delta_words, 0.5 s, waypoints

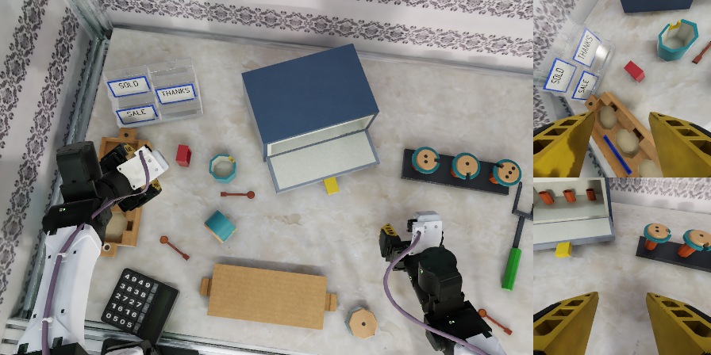R 283 868 110, -6 61 79, 100 -1 8, 57. L -255 830 227, 23 79 57, 57 36 -74, 64. Camera 946, 0 97 24, 100 0 0

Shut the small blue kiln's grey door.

R left 63 up 12 away 30 tipaway 2 ccw 5 open 1 L left 9 down 3 near 11 tipnear 9 cw 11 tipleft 6 close 1
